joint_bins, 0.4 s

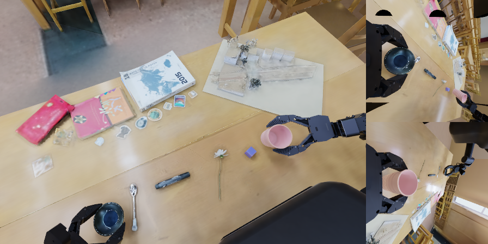R joints 67 -49 -38 -111 -25 -33 59, 246 -311 108, 35 80 -49, 93 -23 28, 77. L joints 47 35 34 -139 8 30 -65, 263 261 64, 35 -61 -71, -87 -50 0, 90. Camera 166 66 741, 39 -19 -90, -45 -90 0

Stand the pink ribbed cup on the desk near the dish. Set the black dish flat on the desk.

106 113 141 123 151 136 107 86 98 142 90 116 126 166 151 117
